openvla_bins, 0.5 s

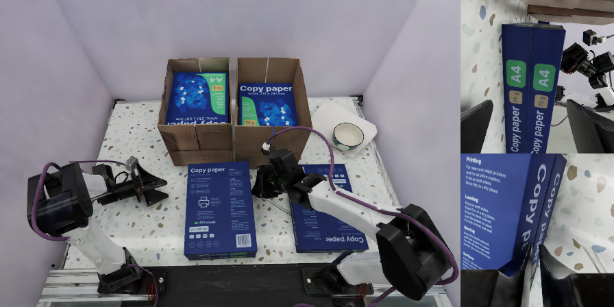R 83 122 838, -49 2 87, 87 -2 49, 11. L -228 120 859, 89 -24 38, 16 -61 -78, 87. Camera 851, -2 -54 -84

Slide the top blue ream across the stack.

96 125 130 136 113 128 37 128 128 128 128 128 128 254
